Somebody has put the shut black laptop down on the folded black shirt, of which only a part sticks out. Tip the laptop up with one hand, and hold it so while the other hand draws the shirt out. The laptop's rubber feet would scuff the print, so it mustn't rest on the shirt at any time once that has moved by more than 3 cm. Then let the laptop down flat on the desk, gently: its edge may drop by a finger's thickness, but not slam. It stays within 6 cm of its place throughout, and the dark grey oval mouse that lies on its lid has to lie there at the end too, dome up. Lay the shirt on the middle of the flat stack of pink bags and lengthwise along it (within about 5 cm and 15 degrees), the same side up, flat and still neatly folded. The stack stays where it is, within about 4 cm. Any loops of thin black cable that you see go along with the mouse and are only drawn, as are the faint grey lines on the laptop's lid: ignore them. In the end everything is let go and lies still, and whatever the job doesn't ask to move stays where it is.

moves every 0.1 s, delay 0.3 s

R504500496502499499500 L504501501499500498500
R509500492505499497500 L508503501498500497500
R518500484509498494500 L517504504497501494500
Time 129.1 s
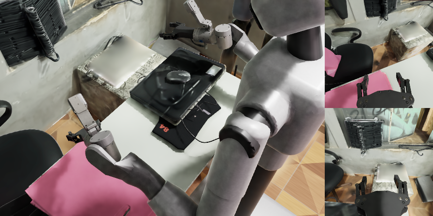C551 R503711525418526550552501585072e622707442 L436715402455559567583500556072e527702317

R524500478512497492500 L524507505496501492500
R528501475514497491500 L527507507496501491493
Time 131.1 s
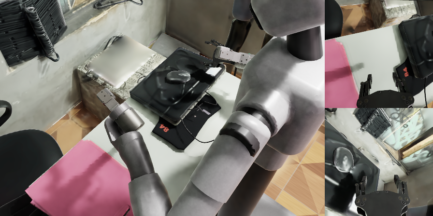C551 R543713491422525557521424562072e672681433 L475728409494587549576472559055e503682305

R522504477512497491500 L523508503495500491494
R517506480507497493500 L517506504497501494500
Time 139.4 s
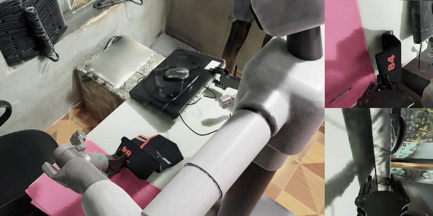C551 R549735482423523560482403514045e671681437 L473726375540581543555441559009e493641293

R500502499 L496500496
R501504499501500501490 L491500491
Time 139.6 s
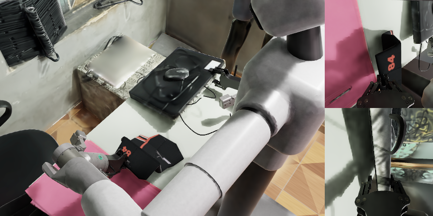C551 R549735482423523560482403514045e671681437 L473726375540581543555441559009e493641293

R501507499 L482500482499501500491
R502511497500500501490 L476499475499502500491
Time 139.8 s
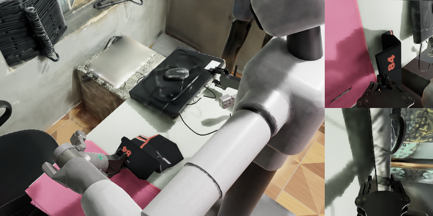C551 R549735482423523560482403514045e671682437 L473726375540581543556441558009e493641293

R502510497 L480498481
R502511497 L478500483498502501491
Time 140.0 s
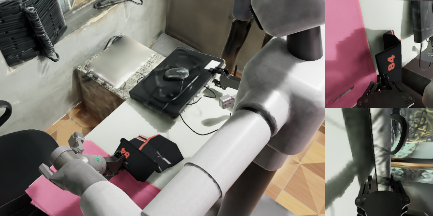C551 R549735483423520560484402512045e671682437 L471726372540581543557441557009e493641293

R501512497 L475503481497504502491
R501512496 L477503484498502502491
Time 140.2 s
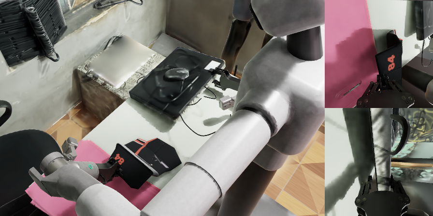C551 R550736483423519560485402511045e671683436 L466726367541581543557441557009e493640293

R501511496497499497509 L476507485497504503491
R500511496496499496500 L473511483496507505491
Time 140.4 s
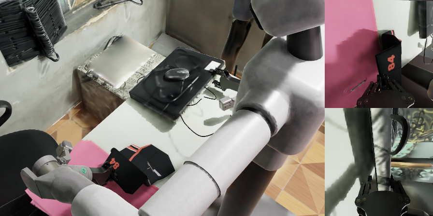C551 R550737483423518561486402511045e670683436 L462727363541582539560443557009e492641295

R500509497496499496500 L477510488497505505491
R499505497496500496514 L475509488496506506491
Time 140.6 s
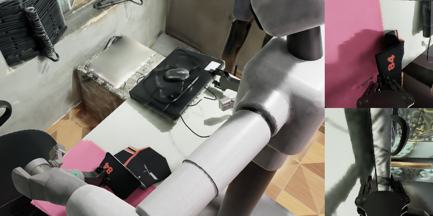C551 R550737483423519561485402511045e670683436 L457728359541584536563446556009e490641297

R498505498495500495509 L470509486495510507491
R498503498497499496500 L476505491496508505491e488495516
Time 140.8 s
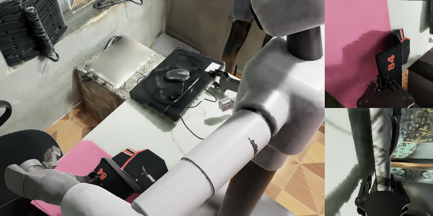C551 R550739483423522560482403513047e670683437 L452730356539586532567449555009e488642299

R499503498497499496509 L475503493496509506491e488493517
R498503498495500495509 L467503491495513509491
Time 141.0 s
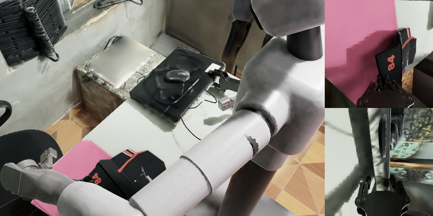C551 R549740483424527560479404516059e670683438 L446733353537589526573455551009e486643302

R499504498493500493510 L467502496496515509491
R500505497492499491500 L471502499497516508491
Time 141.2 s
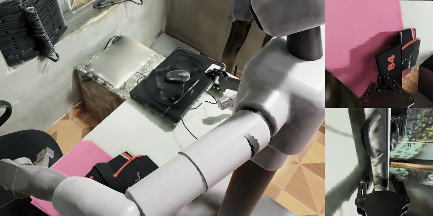C551 R549740483425529559477404518062e670683439 L442734352535591521578459548009e483642306

R501506496491499489500 L474502502498516508491
R502506497491500488500 L475502503498516508491
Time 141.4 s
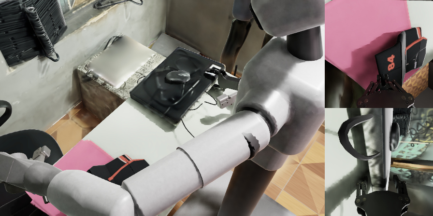C551 R548740484426535558472406522070e670682441 L435734351531594515585466540009e481642310

R503505496492500490500 L477502503498517508491e492493517
R504504495494499492500 L477502504498517509491e493491516
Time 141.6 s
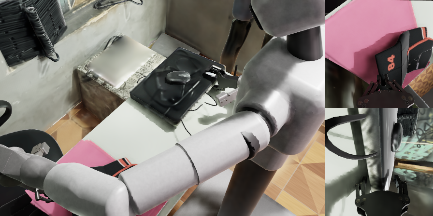C551 R548741483428542556467409526073e670682443 L432734351528595511590470533009e479642312

R505505494495499494500 L480501506498517508491
R505504494495500495500 L485502510498517507491
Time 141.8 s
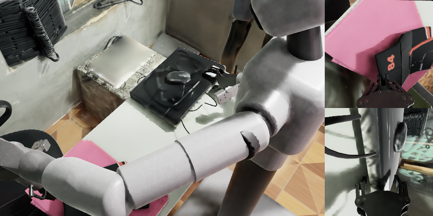C551 R549742483433552553459414532073e670681447 L426735352523597507595476519009e477641317

R507504493496500495500 L490504516500518507491
R508504493496500496500 L494504519501518507491
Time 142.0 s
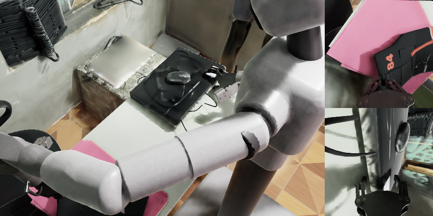C551 R549742482434556551456417534073e670681448 L422736353518598503598482507009e476640319

R511503490498500497500 L496504520501518506491
R515504488 L496505520501518506491
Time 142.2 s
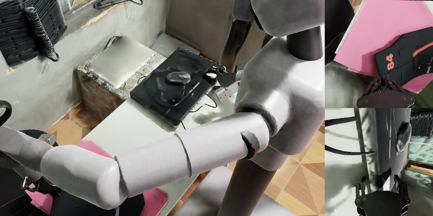C551 R550742482436559549454419536073e670680449 L419737356513599500599487495009e475639321

R522501483500500500500 L497506520501518505491
R526499480501500502500 L499506520500518504491
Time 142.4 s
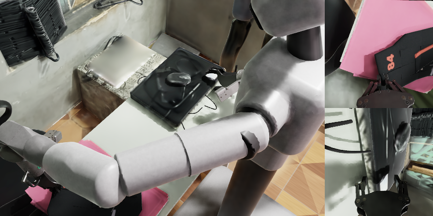C551 R551740481436559549454419536073e671679450 L419737360509600500598491483009e475639322

R522505483 L500504513500511503491
R519508486499500498500 L503506512500511502491
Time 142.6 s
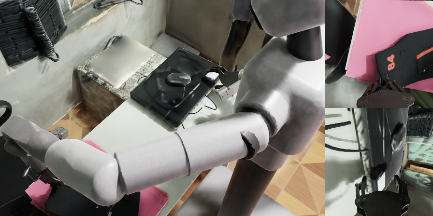C551 R553737480434556551456417534072e673676448 L418739364505600500595495470009e475639323

R516505489500500499500 L503508513501513501491e498496509
R515507488 L503507513501512501491e497495510
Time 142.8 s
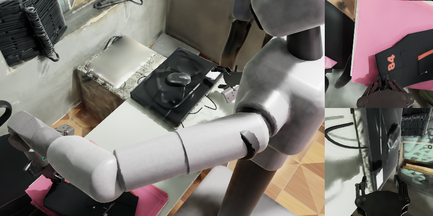C551 R556736477433553552458415533072e676673447 L418739368503600499592497461009e474639324

R511510492498500497500 L501504509500509501491
R508511494498500497500 L501504508500508501491
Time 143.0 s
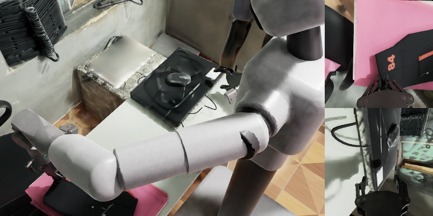C551 R557734476432551553460414531072e677671446 L419741370502600500588498453009e474639326

R508513495498500497500 L501504508500508501491
R508513494497500497500 L501504506500507501491
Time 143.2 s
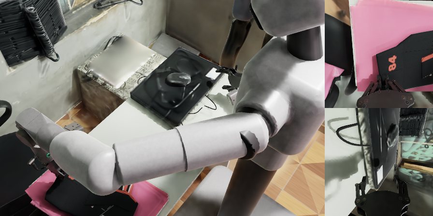C551 R558733475432550553460414531072e678670446 L419742372502600500585498448009e474639327

R508514494497500497500 L502504505500506501491
R508514495497500496500 L502504505500506501491
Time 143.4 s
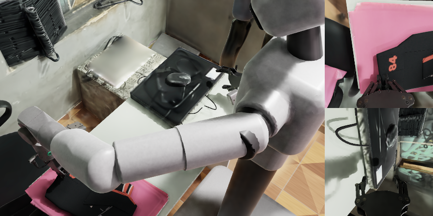C551 R558733475431550553461413530072e678670445 L419743374501600500582499443009e473639328

R506510496498500497500 L502504506500506501491
R503505497 L501503505500504501491
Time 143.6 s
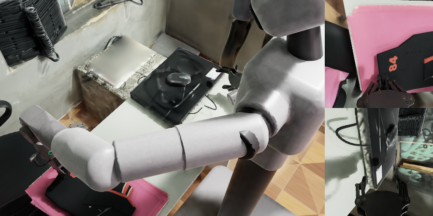C551 R559734475432550553460414531072e678669445 L420743375501600500580500440009e473639329

R502503498 L501502502
R501502499
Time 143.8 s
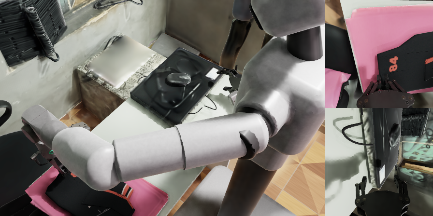C551 R560735474433552552459415532072e678669445 L420744376500600500577500437009e473639329

R501502499
hold
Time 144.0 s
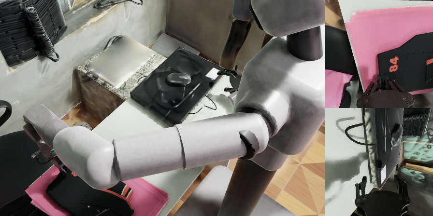C551 R560736474433553552458415532072e678669445 L420744377500600500577500436009e473639330

hold
hold
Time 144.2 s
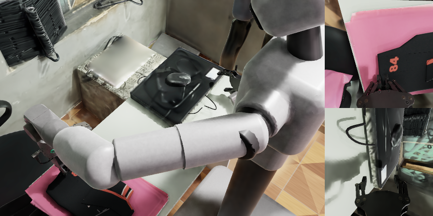C551 R560736474433553552458415532072e678669445 L420744377500600500577500436009e473639330

hold
hold
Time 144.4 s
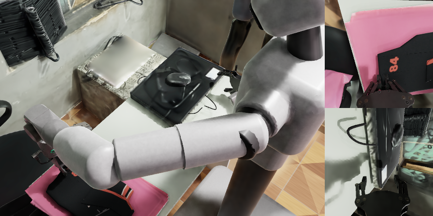C551 R560736474433553552458415532072e678669445 L420745377500600500577500436009e473639330

L500500500500500500509
hold
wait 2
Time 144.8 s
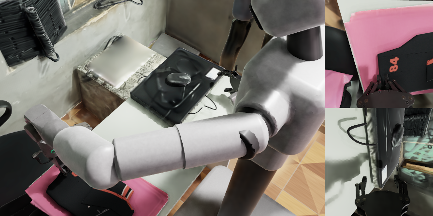C551 R560736474433553552458415532072e678669445 L420745377500600500576500435010e473639330

hold
L500500500500500500514
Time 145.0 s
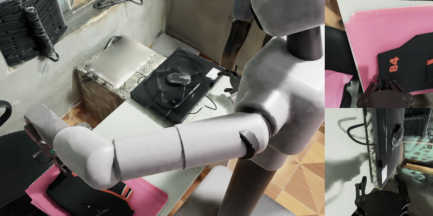C551 R560736474433553552458415532072e678669445 L420745377500600500576500435010e473639330

L500500500500500500512
L500500500500500500509
hold
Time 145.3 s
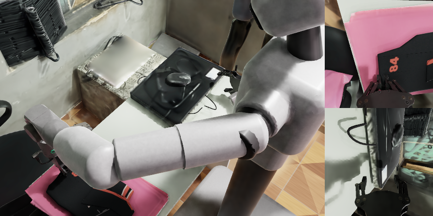C551 R560736474433553552458415532072e678669445 L420745377500600500576500435013e473639330

hold
hold
